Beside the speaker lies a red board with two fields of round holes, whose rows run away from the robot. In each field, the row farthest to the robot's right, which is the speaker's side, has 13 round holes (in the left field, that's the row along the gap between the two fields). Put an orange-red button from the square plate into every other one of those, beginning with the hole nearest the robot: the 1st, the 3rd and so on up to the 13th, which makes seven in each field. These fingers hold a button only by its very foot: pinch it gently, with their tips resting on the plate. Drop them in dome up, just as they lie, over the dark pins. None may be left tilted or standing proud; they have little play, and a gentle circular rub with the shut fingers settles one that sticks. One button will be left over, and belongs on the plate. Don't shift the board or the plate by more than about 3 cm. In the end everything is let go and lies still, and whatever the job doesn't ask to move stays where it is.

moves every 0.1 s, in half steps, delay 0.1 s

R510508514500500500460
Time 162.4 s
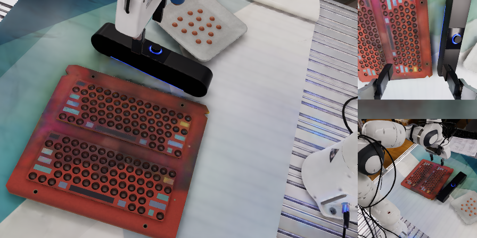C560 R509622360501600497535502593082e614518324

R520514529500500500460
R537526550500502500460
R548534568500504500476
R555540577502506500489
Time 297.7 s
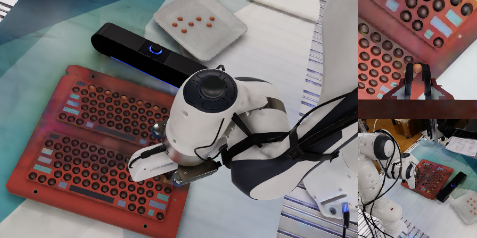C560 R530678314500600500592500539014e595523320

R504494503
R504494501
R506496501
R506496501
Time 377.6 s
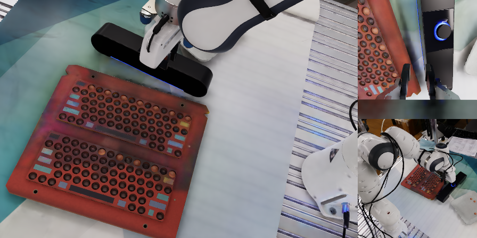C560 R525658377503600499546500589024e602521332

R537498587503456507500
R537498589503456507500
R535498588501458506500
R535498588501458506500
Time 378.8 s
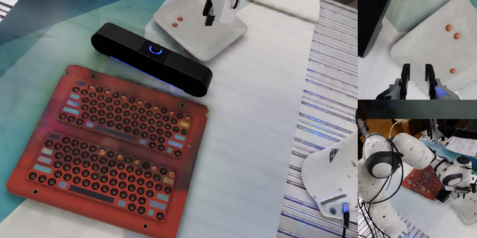C560 R549657413501600500479500598024e606522341

R525524603500468502500
R523538599500476502500
R523550597500482502500
R515568585500490502500
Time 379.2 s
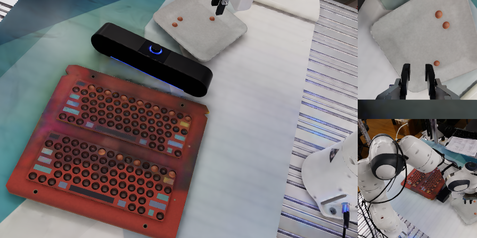C560 R556660425501600500465501594024e604525347

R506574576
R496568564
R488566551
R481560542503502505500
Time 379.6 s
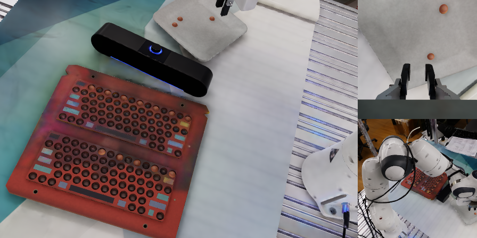C560 R561668431502600498462503593024e600529353

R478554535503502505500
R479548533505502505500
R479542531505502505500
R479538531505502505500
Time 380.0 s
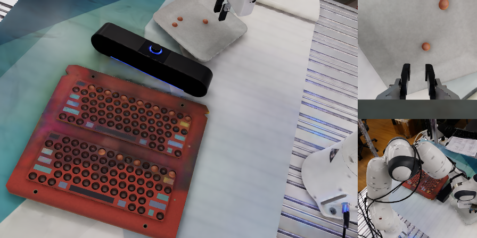C560 R561674433503600498462503593024e597532357

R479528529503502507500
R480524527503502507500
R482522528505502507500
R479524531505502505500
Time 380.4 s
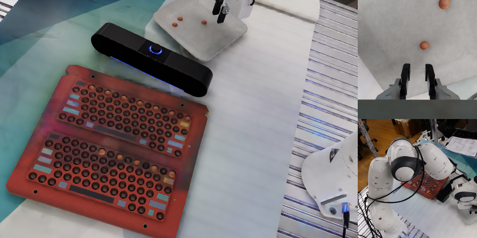C560 R561676433502600498462503593024e596533358

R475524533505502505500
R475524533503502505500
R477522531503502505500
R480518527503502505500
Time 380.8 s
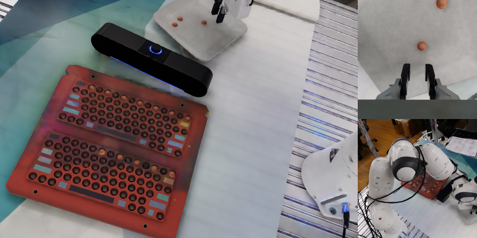C560 R560677434502600498462502592024e595534359

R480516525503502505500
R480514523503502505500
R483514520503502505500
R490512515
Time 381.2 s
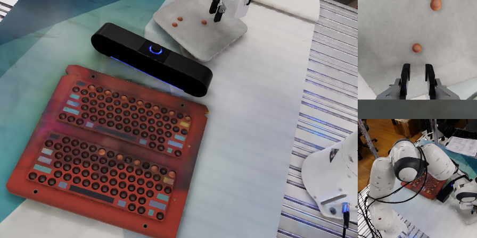C560 R558678436501600499463501593024e594535361

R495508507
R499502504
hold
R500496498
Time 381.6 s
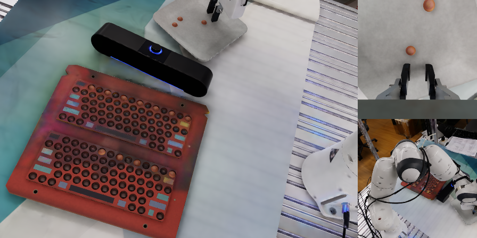C560 R558680438500600500463500593024e593537362

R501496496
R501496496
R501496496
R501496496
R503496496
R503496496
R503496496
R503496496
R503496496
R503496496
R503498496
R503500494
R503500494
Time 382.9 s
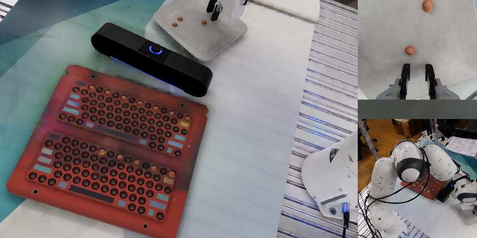C560 R557679438500600500463500593024e594537362

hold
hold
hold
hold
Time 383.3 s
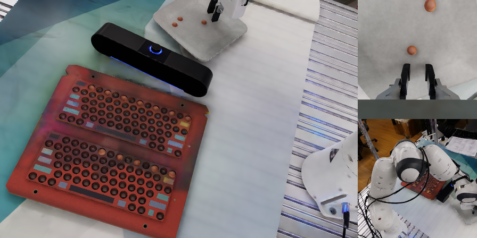C560 R558679437500600500463500593024e594536362

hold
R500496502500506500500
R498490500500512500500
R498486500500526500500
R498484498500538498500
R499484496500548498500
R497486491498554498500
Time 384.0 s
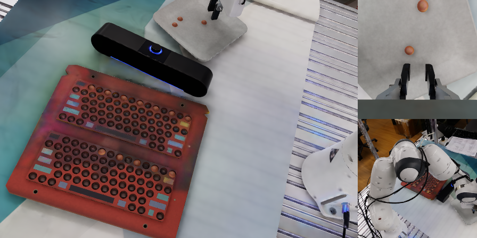C560 R557677438499600501476499597024e594536361

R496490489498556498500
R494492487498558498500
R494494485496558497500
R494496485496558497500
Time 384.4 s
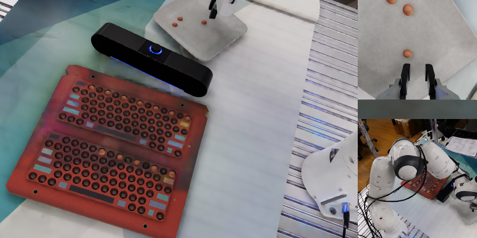C560 R556676437499600501503499600024e593535359

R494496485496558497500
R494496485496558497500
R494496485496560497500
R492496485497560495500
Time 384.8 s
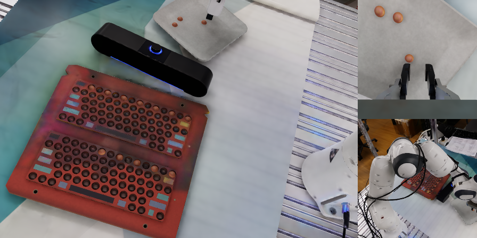C560 R555676435498600501530499595024e591535357

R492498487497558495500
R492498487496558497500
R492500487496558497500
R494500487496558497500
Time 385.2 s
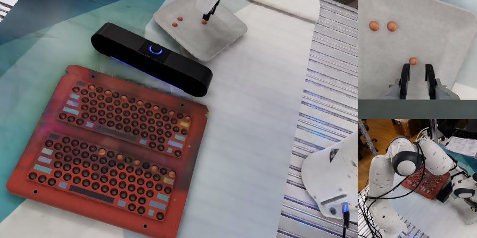C560 R553676433498600501555500583024e589535355

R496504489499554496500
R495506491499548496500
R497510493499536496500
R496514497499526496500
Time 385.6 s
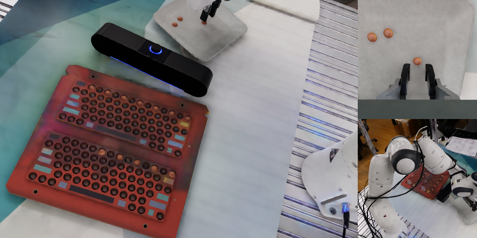C560 R553676431499600501573501568024e588535353

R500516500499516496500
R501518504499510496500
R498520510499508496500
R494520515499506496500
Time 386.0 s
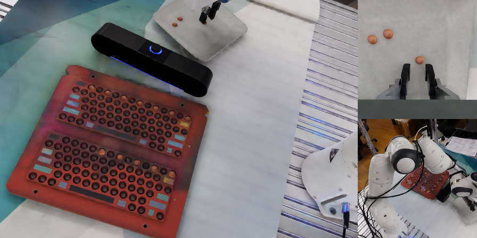C560 R553677431498600500576501565024e587535353

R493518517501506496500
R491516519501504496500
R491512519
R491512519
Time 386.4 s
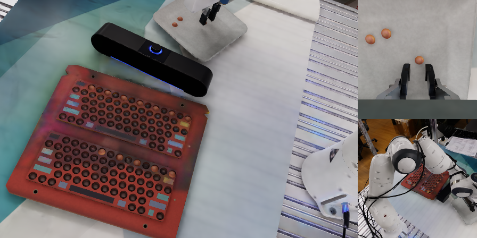C560 R553678430499600500576501564024e587535354

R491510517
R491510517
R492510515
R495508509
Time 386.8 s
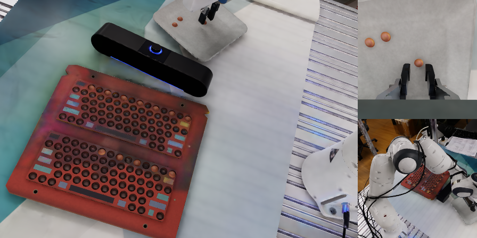C560 R552678432499600500577500564024e586536354

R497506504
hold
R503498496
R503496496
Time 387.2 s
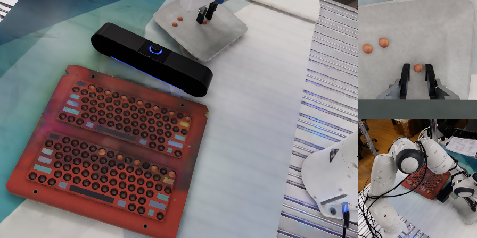C560 R551680433500600500578499563024e584538355

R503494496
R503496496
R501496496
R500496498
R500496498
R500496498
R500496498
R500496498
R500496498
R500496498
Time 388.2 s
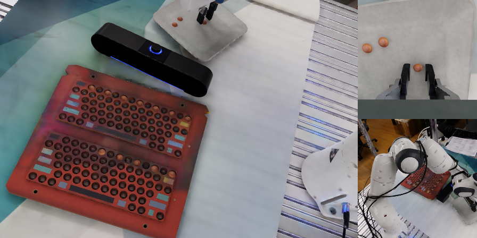C560 R551679433500600500578500563024e584538355

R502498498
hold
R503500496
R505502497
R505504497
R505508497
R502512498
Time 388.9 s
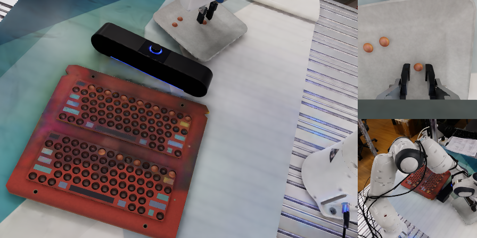C560 R552679433500600500578500563024e585537355

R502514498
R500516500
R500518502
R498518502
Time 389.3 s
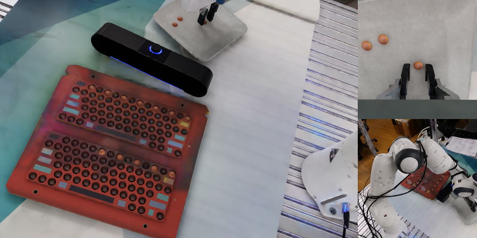C560 R552680432501600499578500563024e584537355

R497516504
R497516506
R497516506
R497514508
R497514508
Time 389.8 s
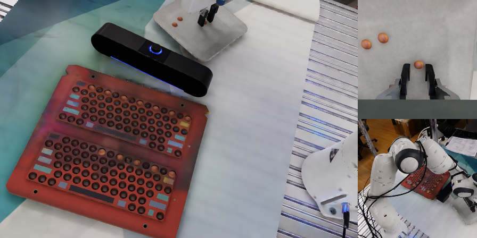C560 R552681431501600499578500563024e584538355

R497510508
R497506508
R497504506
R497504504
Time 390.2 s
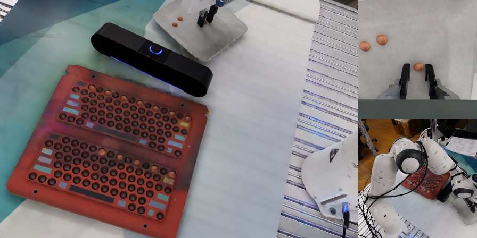C560 R552681432500600500578500563024e584538355

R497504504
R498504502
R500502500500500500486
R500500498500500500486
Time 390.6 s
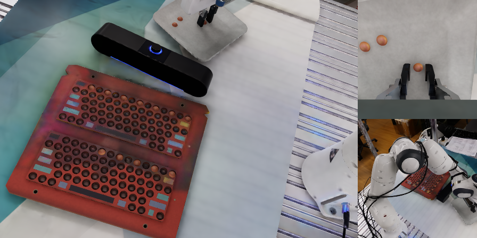C560 R552681432500600500578500563017e584538355

R500500498500500500493
R499500496
hold
hold
R499500496500500500506
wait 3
R497472493
R495442491
R491416482500502500500
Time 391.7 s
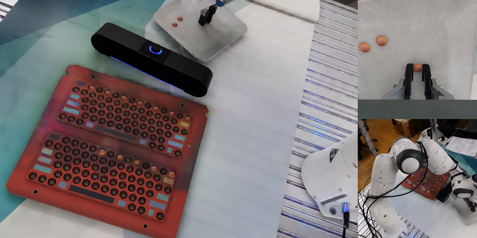C560 R552681432500600501577500563014e585537354

R488392472498504498500
R483386451496508497500
R482390434496512497500
R479408416496514497500
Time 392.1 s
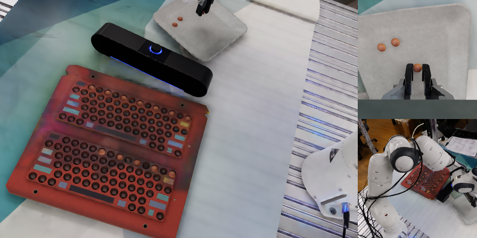C560 R547669431499600502578499562014e588533349

R476424405496516497500
R475444399496516497500
R474456397496516497500
R474468397497518495500
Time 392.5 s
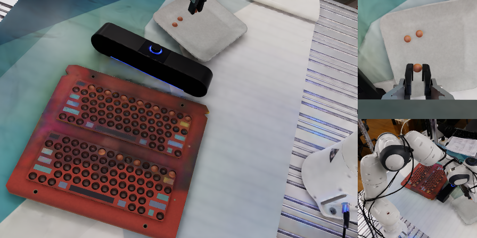C560 R539661419498600502582500557014e592527342

R473474399497518495500
R473476403497518495500
R472478405496518497500
R470478404496516497500
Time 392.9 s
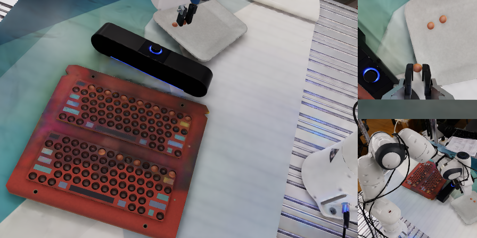C560 R531661406499600501586500551014e594526337

R470480404498516498500
R470480406499516496500
R468480406499518496500
R468480408500518498500
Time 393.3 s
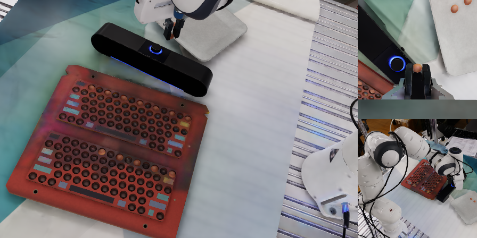C560 R523661393499600500589501545014e593525334

R469480410500518498500
R469480410501518496500
R469480412501516496500
R469480412501516496500
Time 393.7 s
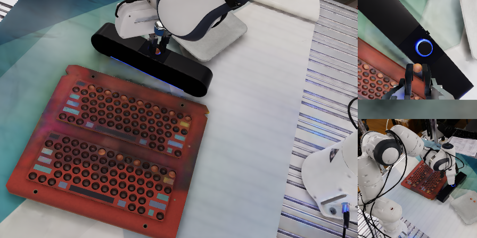C560 R515660380499600500592501539014e592525330

R466480416501516496500
R466480418501518496500
R462478421501518496500
R461480423501518496500
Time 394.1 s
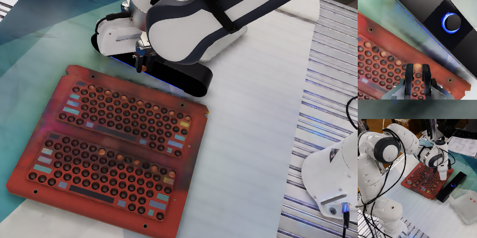C560 R508660366498600499595502532014e591525327

R459482423501518494500
R459486423501518494500
R457488425503518492500
R455492424503518492500
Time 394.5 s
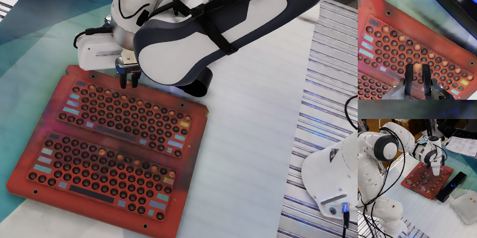C560 R500659354497600499597503526014e590525324

R455494424503516492500
R455498426503516492500
R454502428503514492500
R454512430503512492500
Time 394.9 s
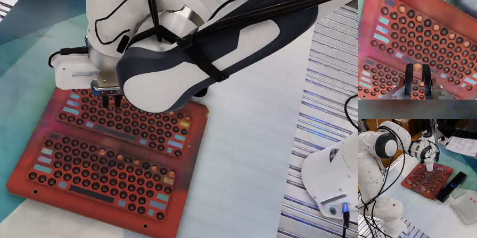C560 R493660341497600499598503520014e586527320

R456522432503512492500
R461538441501510492500
R467546452501508492500
R475542468501506494500
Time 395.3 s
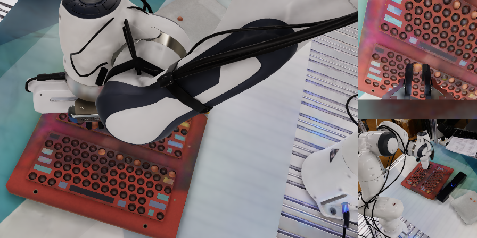C560 R487665330498600499598502518014e580531317

R481540481503506496500
R483534489502506498500
R487530494502506498500
R491524495502506498500
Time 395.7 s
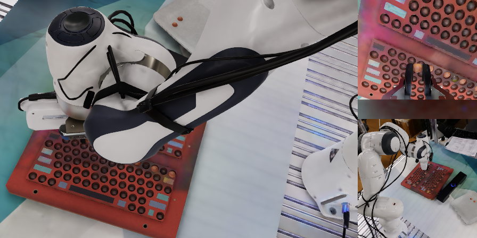C560 R485672327500600499598500518014e575535315

R490518496502506498500
R492514497502506498500
R492506497502506500500
R494502497
